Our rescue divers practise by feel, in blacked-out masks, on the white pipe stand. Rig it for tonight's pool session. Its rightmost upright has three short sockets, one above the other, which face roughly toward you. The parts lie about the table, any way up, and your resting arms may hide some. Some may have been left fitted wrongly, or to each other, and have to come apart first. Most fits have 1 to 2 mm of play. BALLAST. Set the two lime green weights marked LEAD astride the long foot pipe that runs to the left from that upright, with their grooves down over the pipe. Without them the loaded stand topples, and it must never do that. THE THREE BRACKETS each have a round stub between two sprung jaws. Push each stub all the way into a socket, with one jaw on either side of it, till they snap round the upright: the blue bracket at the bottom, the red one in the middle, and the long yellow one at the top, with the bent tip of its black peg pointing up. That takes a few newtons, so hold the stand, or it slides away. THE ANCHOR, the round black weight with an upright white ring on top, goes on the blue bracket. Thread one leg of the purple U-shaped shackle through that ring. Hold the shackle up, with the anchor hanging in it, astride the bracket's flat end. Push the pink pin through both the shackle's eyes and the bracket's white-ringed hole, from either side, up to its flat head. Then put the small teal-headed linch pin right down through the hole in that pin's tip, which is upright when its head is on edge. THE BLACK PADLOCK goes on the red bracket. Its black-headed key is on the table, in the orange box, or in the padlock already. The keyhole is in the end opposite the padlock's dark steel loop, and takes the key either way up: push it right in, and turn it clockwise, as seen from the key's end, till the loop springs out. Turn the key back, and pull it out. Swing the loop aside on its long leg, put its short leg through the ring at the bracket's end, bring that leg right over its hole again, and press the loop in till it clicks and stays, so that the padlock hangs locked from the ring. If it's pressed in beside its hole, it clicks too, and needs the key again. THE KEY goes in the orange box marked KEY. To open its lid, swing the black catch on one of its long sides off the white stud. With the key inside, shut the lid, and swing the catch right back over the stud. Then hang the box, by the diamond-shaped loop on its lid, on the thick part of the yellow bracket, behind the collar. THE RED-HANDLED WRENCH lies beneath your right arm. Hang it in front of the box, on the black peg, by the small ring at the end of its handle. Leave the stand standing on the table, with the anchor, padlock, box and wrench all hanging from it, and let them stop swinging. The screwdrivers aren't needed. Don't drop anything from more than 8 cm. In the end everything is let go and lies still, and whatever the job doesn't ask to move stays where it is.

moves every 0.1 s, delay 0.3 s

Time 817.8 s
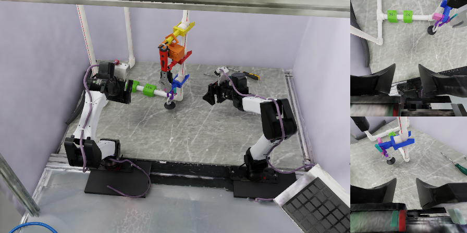C547 R542752516437536569576507565061 L445736497524570568595499468069

R534480474487517490500
R534479471487518491500
R534481470486518491500
R532484472487517492500
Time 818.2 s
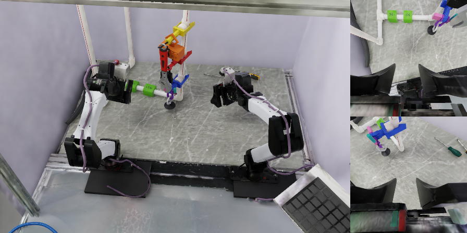C547 R551748508452550572585506553061 L445736497524570568595499468069

R527487475488515493500
R523489479490513494500
R519490483492511495500
R516488487494509496500
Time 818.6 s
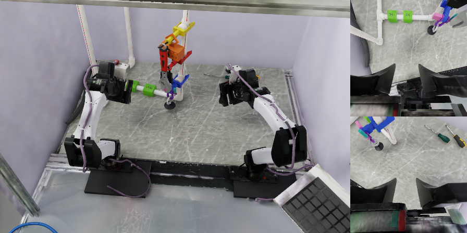C547 R560742499466560572592503540061 L445736497524570568595499468069

R513487491496508497500
R510486493498507498500
R509487495499507498500
R508486496499506499500
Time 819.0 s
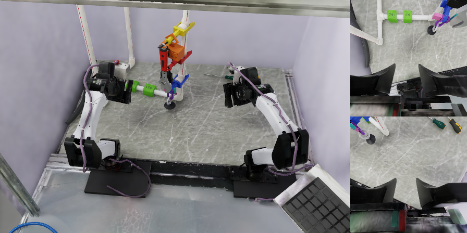C547 R564741494475568569594501533061 L445736497524570568595499468069

R507485497500506499500
R506485498500505499500
R505487500501504500500
R503488501501503500500
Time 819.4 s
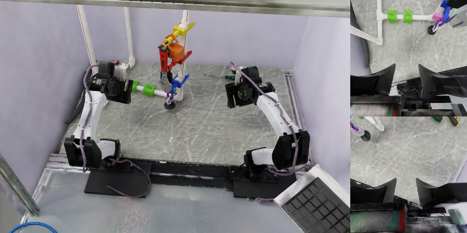C547 R567740491480571568596500529061 L445736497524570568595499468069

R501489503502503501500
R500488504503503501500
R501488505503503501500
R500488505503502501500
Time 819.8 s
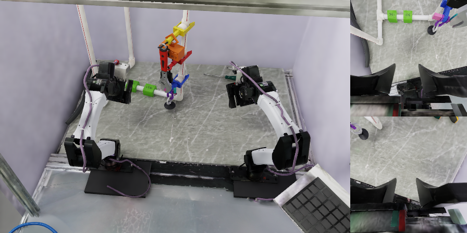C547 R568740490482572567596499528061 L445736497524570568595499468069

R500489505503502501500
R500493503
R500499502
hold
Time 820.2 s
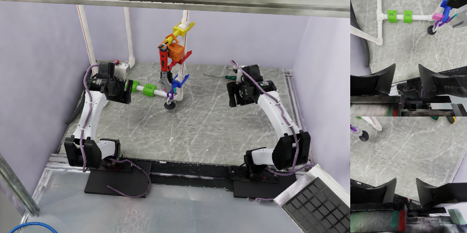C547 R568737491482571569597499526061 L445736497524570568595499468069

hold
hold
hold
hold
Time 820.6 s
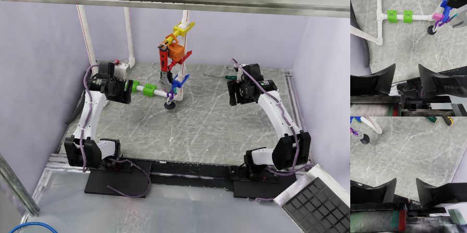C547 R568737491483570569597499524061 L445736497524570568595499468069

hold
hold
hold
hold
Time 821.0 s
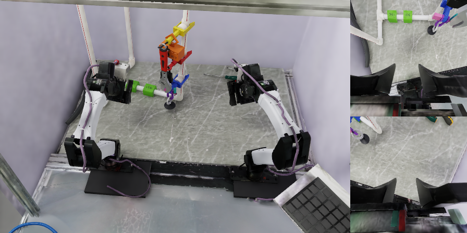C547 R568737491483570569597499524061 L445736497524570568595499468069

hold
hold
hold
hold
